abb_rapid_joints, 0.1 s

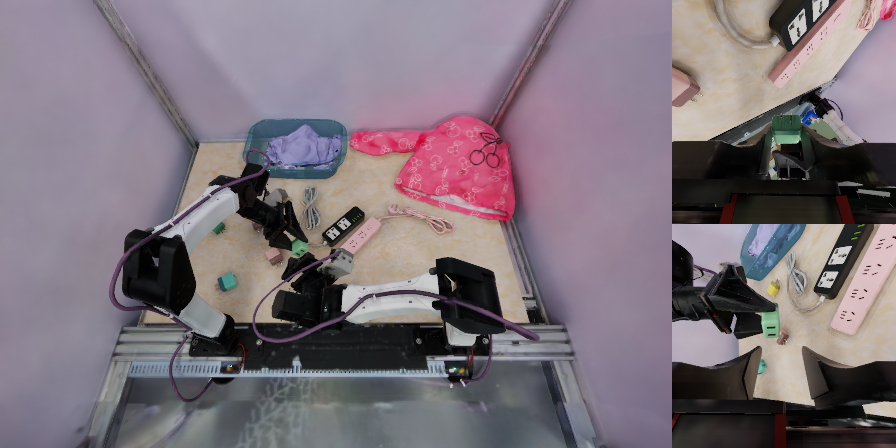R joints 86 101 65 -21 65 101, 174 90 136, 92 15 -37, -16 -71 -69, 66. L joints -15 94 70 -57 41 -32, 240 106 139, -9 -66 -74, 27 -73 62, 41. Camera -107 -21 856, 49 3 -87, 0 -100 -3
T_ROB_R: MoveAbsJ [85.5,101.3,65.1,-20.6,65.5,101.3], vmax, fine, tool0;
T_ROB_R: g_MoveTo 65.8;
T_ROB_L: MoveAbsJ [-15.4,94.4,69.7,-57.4,41.4,-32.3], vmax, fine, tool0;
T_ROB_L: g_MoveTo 41.1;

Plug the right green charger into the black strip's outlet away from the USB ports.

T_ROB_R: MoveAbsJ [86.2,101.6,60.9,-5.0,72.5,93.1], vmax, fine, tool0;
T_ROB_R: g_MoveTo 66.1;
T_ROB_L: MoveAbsJ [-15.2,94.1,70.1,-58.2,40.8,-31.6], vmax, fine, tool0;
T_ROB_L: g_MoveTo 26.3;
